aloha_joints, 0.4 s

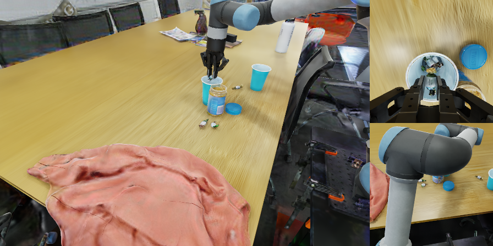R joints -200 -61 83 -112 -90 75, 678 -102 147, 0 -1 -100, -100 8 0, 18. Camera 253 687 536, 46 -66 -60, -80 -60 4
[-3.486, -1.060, 1.446, -1.962, -1.574, 1.310, 0.21]

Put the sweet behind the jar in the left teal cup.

[-3.488, -1.024, 1.494, -2.039, -1.573, 1.308, 0.36]
